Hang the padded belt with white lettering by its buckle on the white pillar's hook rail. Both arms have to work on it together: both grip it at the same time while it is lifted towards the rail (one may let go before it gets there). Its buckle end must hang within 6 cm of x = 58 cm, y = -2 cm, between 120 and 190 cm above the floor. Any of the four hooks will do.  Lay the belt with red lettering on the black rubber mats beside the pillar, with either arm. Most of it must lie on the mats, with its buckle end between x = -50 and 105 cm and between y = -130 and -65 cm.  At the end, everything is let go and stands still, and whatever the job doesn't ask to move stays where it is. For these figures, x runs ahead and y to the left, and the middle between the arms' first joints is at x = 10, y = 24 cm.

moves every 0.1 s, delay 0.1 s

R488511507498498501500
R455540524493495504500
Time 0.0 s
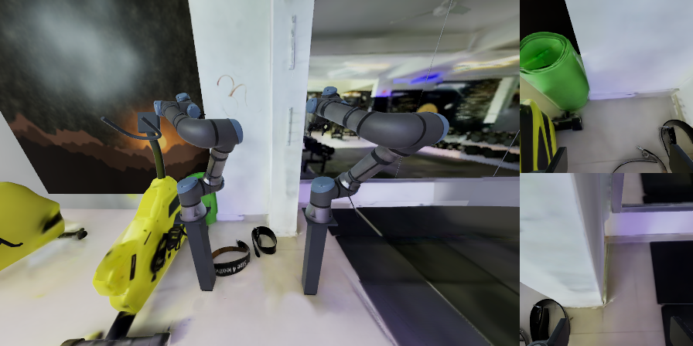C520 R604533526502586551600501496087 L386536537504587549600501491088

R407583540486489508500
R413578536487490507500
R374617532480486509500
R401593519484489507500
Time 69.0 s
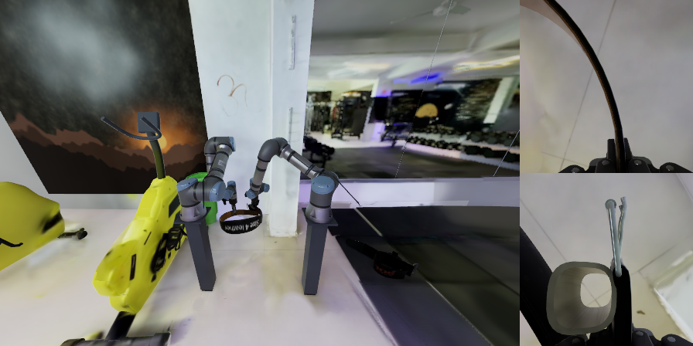C520 R484709550500600501559499581009 L435711540500600500469500595008

L500500500500500500540
L500494500500500500539
L500488500500500500524
L500483500500500500512
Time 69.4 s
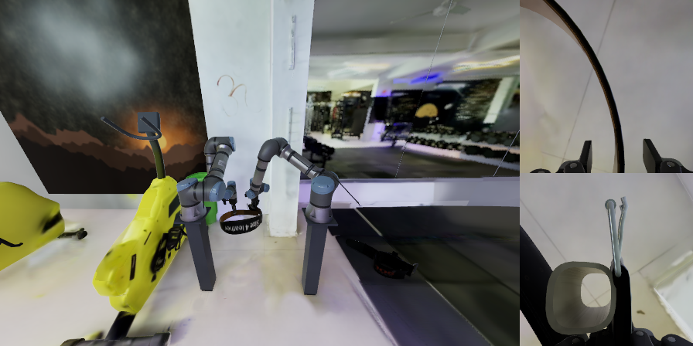C520 R484709550500600501559499581009 L435710540500600500469500595048

L500479499499500500512
L500479499
L500478499
L500478499
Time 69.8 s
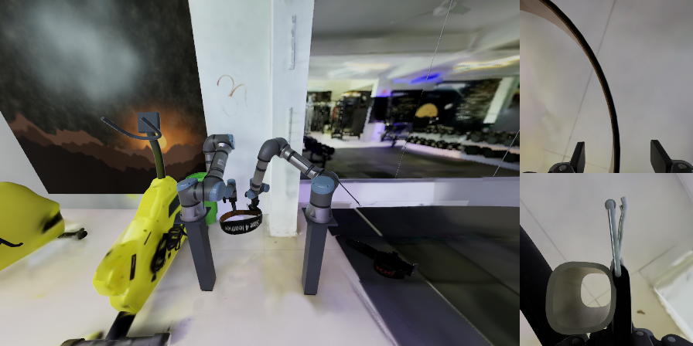C520 R484709550500600501559499581009 L435705540500600500469500595060

L500477499
L500476499
L500478498
L500484498
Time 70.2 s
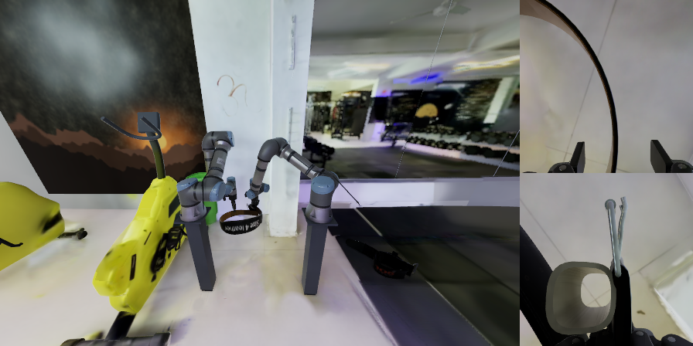C520 R484709550500600501559499581009 L435699540500600499469501595060

L500490498
L500495499
L500498499
hold
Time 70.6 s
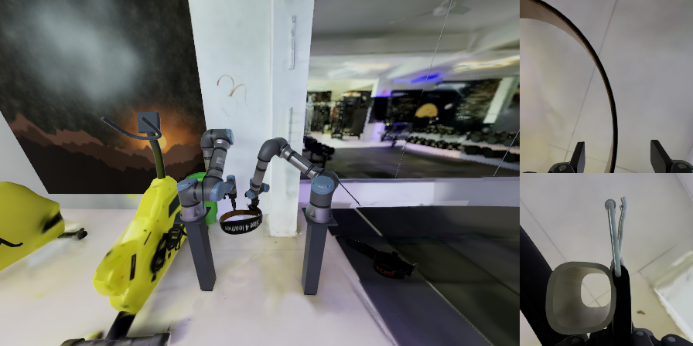C520 R484709550500600501559499581009 L435697540500600499469501595060

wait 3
L500497504501500500500
L500487515502499499500
L500471531504499499500
L500449550507499499500
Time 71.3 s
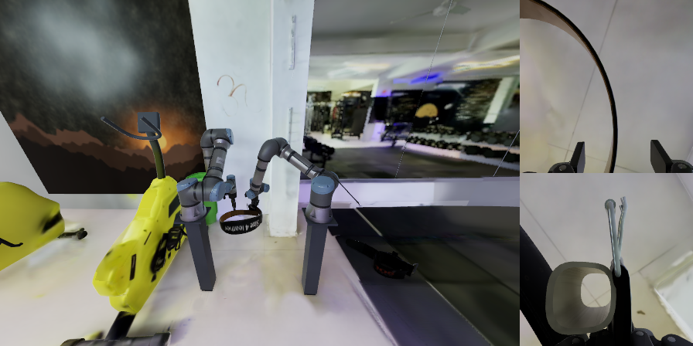C520 R484709550500600501559499581009 L435695542500600500468500595060

L500424568509498499500
L499398580511498499500
L499413565509498499500
L498393567511498499500
